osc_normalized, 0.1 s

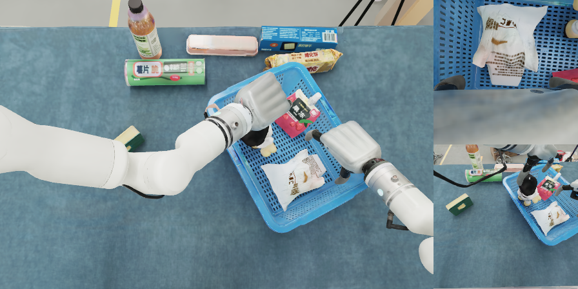R 343 -262 95, -13 24 -96, 85 53 1, 103, tips -16 70 139, -26 164 139, -30 80 95, -44 83 74, -59 83 63. L 409 -100 184, 0 1 -100, 56 -83 -1, 101, tips 0 70 139, 9 163 144, 25 82 91, 38 85 75, 54 87 61. Camera 167 -4 841, 27 -2 -96, 0 -100 2

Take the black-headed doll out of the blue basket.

[-0.001, 0.011, -0.030, 0.000, 0.000, 0.000, -0.90, 0.000, 0.000, 0.000, 0.000, 0.000, 0.000, 0.000, 0.000, 0.000, 0.000, 0.000, 0.000, 0.000, 0.000, 0.000, -0.005, 0.003, -0.042, 0.000, 0.000, 0.000, -1.00, 0.000, 0.000, 0.000, 0.000, 0.000, 0.000, 0.000, 0.000, 0.000, 0.000, 0.000, 0.000, 0.000, 0.000, 0.000]
